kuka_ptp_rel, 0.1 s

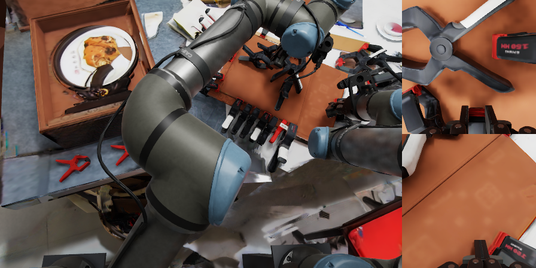R joints -97 -107 -138 4 95 -27, 494 -484 40, 53 1 -85, 30 -94 18, 0. L joints -129 -149 -35 -85 105 78, 626 -287 98, 16 18 -97, -89 45 -6, 21. Camera 82 -17 768, 41 -3 -91, -4 -100 2

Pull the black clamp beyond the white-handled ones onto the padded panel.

L: PTP_REL {A1 0.02, A2 -0.19, A3 0.42, A4 -0.36, A5 -0.07, A6 0.04}
L: GRIP(35.9)
